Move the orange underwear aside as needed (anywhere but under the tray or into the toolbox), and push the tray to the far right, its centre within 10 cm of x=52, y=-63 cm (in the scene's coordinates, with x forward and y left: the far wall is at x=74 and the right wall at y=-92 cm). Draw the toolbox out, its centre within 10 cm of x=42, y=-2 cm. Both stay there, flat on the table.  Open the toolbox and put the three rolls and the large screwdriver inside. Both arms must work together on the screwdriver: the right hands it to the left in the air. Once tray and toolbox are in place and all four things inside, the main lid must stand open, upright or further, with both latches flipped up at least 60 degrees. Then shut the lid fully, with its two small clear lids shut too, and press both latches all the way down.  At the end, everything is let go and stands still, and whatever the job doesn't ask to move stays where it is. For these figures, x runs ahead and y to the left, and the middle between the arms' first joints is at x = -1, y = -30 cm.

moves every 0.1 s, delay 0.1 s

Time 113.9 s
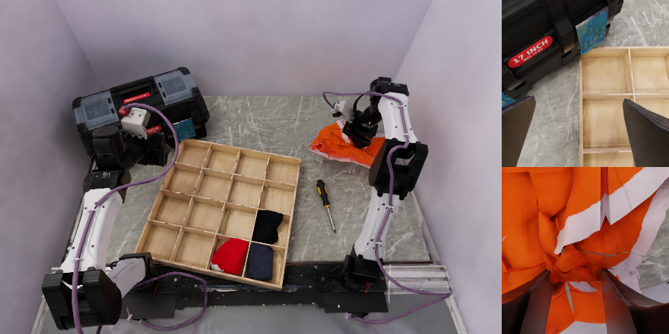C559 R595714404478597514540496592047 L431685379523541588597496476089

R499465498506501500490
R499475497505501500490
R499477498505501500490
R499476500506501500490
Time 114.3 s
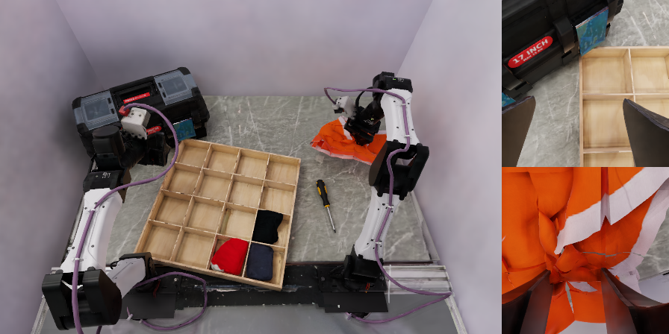C559 R595710404478596514540496592047 L431685379523541588597496476089

R499476500506501500490
R499477501506500500490
R499479502506500500490
R500485503504500500490
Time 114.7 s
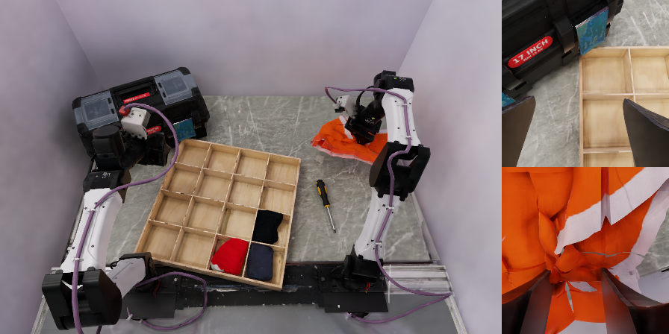C559 R595706403478596516540494591047 L431685379523541588597496476089

R500494503
R500502502
R500506500
R500507500
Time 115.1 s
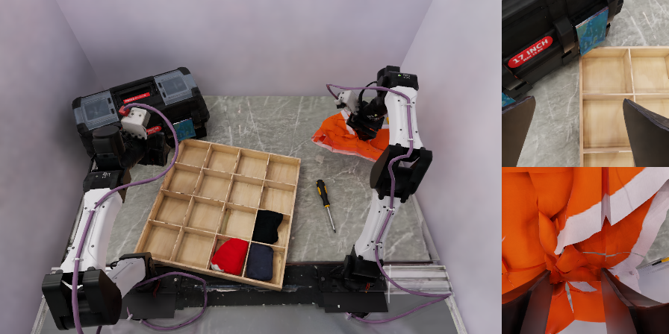C559 R595702404478596520540490591047 L431685379523541588597496476089

R500507500
R500507500
R500507500
R500506500
R500506500
R500506500
R500506500
R500504500
hold
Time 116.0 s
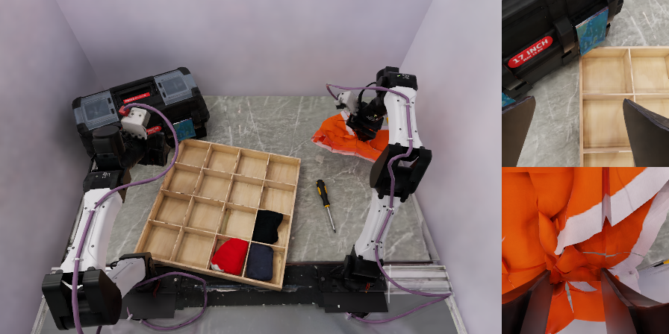C559 R595703404478596518540492591047 L431685379523541588597496476089

R503501494501504500490
R505501489501507500490
R512500477502514499490
R519487470507521497490
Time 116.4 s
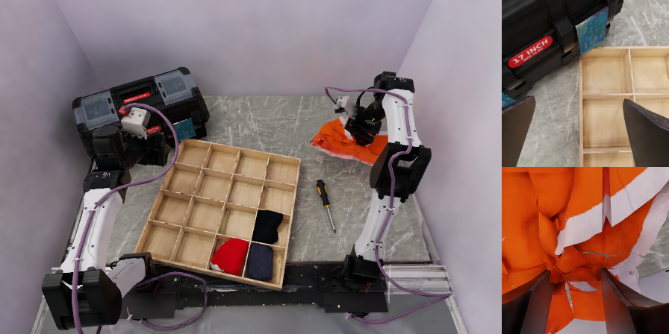C559 R594708401477596514542497591047 L431685379523541588597496476089

R524478466511526495490
R531474466513530493490
R533479468512531492490
R533487468510531492490
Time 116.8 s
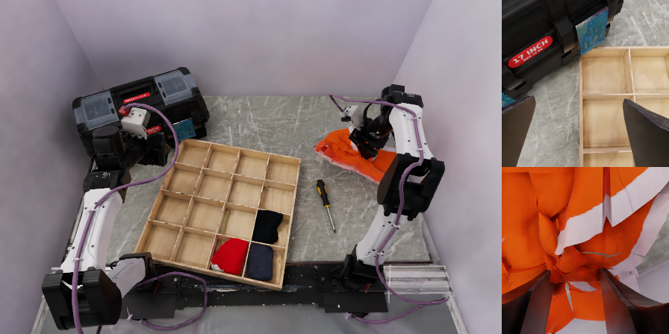C559 R597707388482596520560494580047 L431685379523541588597496476089

R532491467508531492490
R532491466508531492490
R532489465508532492490
R533489464509532492490
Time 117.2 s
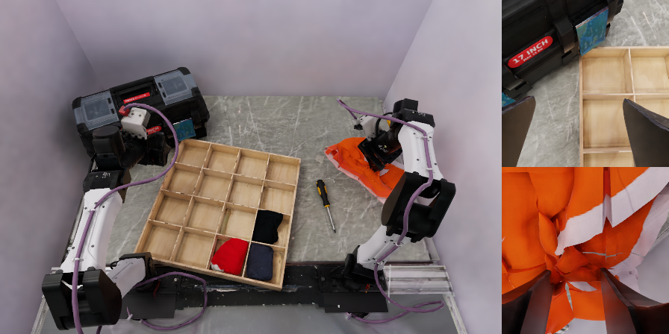C559 R604707375492596526579490561047 L431685379523541588597496476089

R533490463508532492490
R532491462508532492490
R532492462507531492490
R531492461507531492490
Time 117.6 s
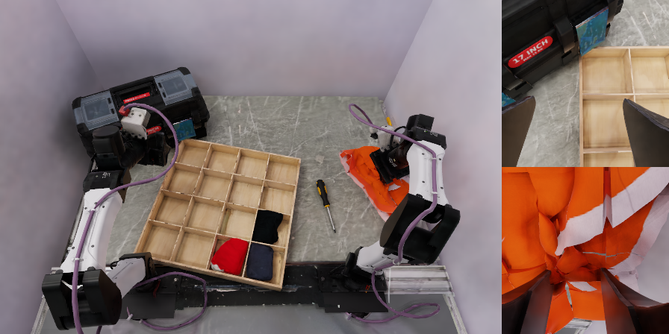C559 R611706363504595530592485536046 L431685379523541588597496476089

R531493460506531492490
R531493460506531492490
R531494459506531492490
R531494459506531492490
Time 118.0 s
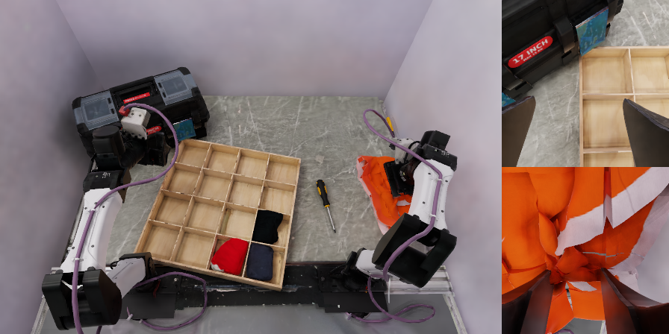C559 R617706350515594530598481509046 L431685379523541588597496476089

R530496459505530492490
R530498460505529492490
R528505465504525492490
R526512469503522492490
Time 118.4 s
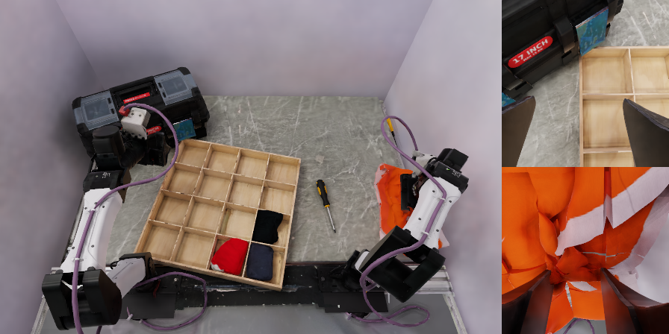C559 R623707337526593527596479481046 L431685379523541588597496476089

R523522478503516493490
R522527484503512493490
R520519492503508492490
R519515498504505491490
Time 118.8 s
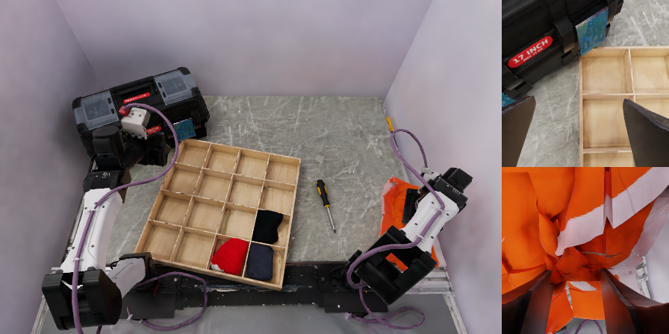C559 R626716329529593522592480467046 L431685379523541588597496476089

R520511502504503491490
R519513500503503492490
R517511499502503492490
R516510500502502493490
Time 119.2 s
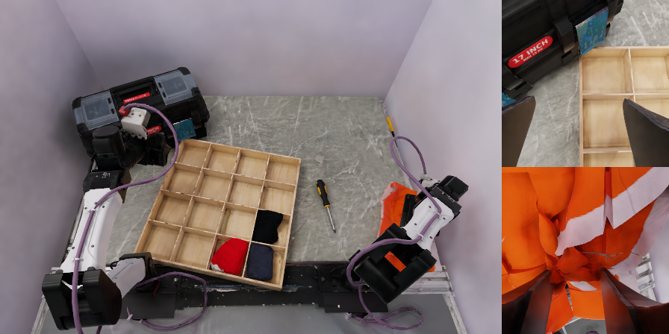C559 R628722328531592523591478464046 L431685379523541588597496476089

R515506500501501493490
R515505499501501493490
R515504499501501494490
R514506498501501494490
